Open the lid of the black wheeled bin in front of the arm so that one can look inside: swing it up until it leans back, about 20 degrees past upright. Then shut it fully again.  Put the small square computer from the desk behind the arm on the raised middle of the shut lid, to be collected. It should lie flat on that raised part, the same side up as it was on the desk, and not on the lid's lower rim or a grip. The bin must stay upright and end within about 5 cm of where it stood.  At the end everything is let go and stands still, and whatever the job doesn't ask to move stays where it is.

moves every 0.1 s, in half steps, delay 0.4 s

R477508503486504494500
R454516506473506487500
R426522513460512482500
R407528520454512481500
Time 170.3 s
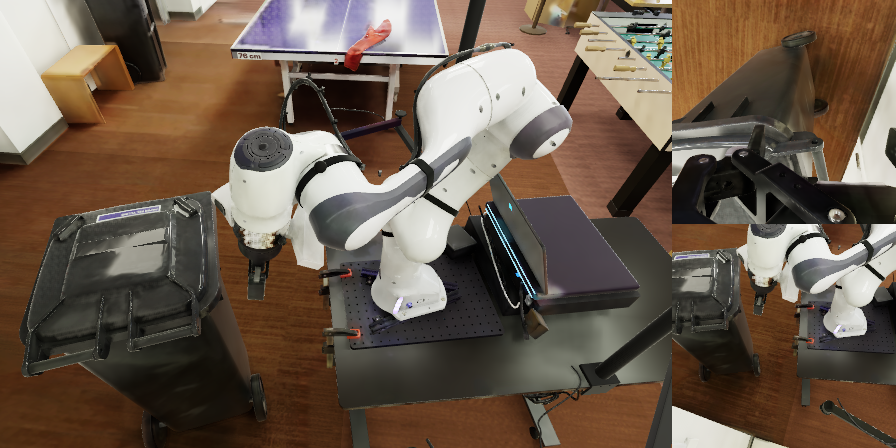C546 R461651362482597517501517402088e578585409

R424520514466510486500
R425516516467510488500
R422510515466512490500
R430502513468510494500
R423504525469512496500
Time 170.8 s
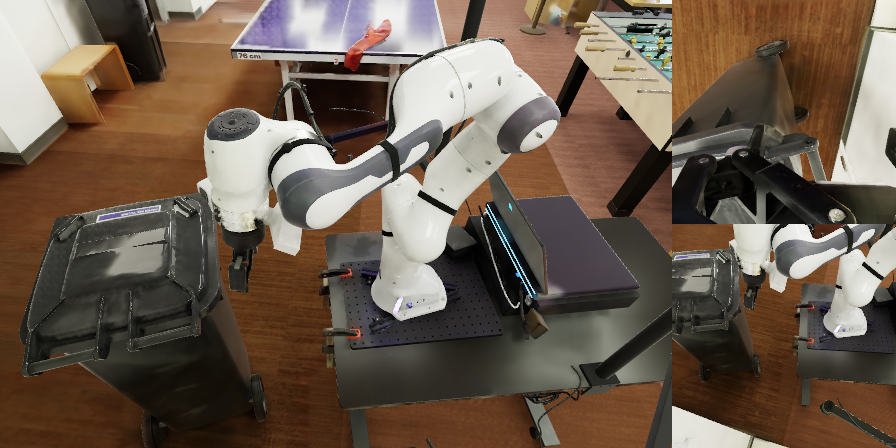C546 R455653364489599503496503400088e573583410

R418506533470514497500
R419506534470514497500
R417510544470516499500
R415510550471516501500
R415512554472518503500
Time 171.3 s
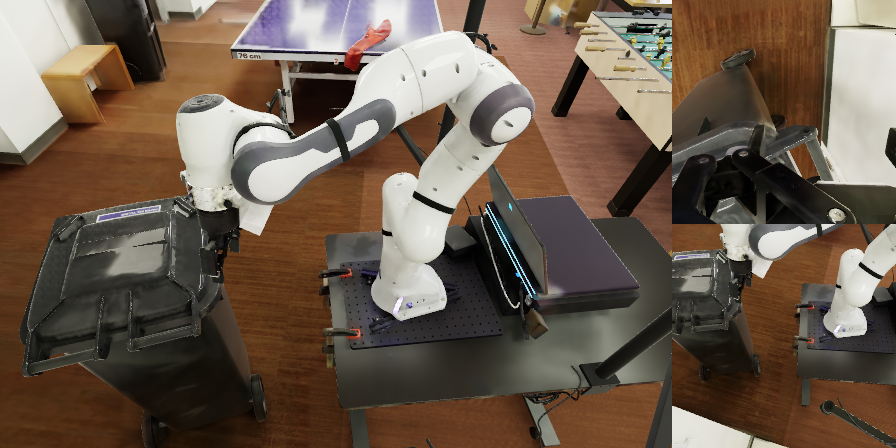C546 R443657370494599485487484402088e563580411

R418512560474518502500
R421514565475518504500
R422514567478520505500
R424514572480520505500
R428514575483520506500
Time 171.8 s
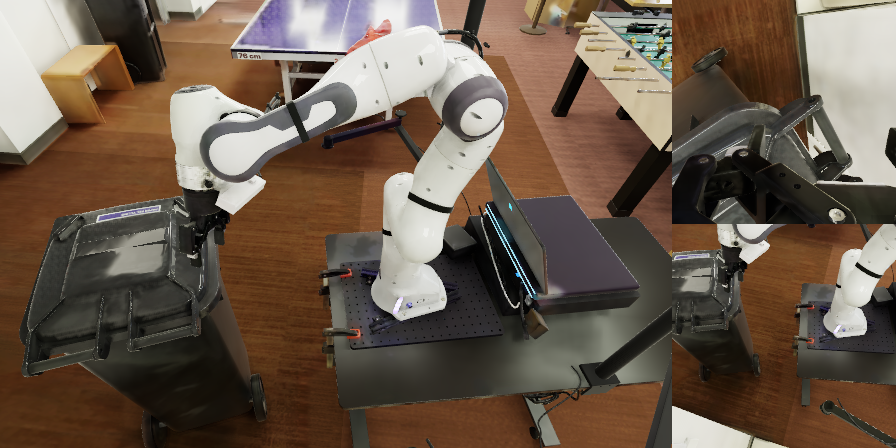C546 R429661380492594468474467409088e553578412

R431514576483520506500
R434516578484520508500
R438518581486520507500
R441520584486520507500
R445520586488520508500
